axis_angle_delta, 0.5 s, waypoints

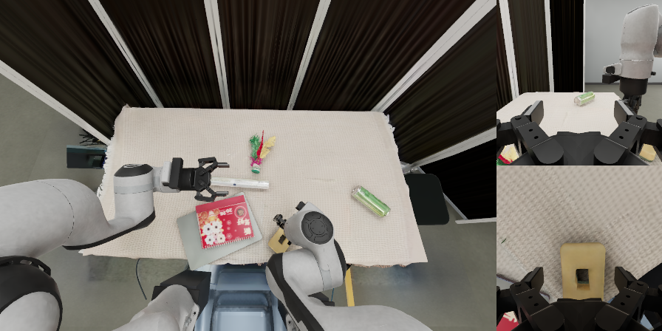R 293 -151 80, 0 0 -100, -60 -80 0, 85. L 433 82 238, 8 -100 0, -100 -8 0, 85. Camera 259 -1 859, 34 3 -94, 8 -100 0

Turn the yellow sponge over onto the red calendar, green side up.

right position: -0.8 -0.2 -6.0; rotation: 0.70 0.06 0.71 0.7; gripper: 8.5
left position: 0.0 -0.1 0.0
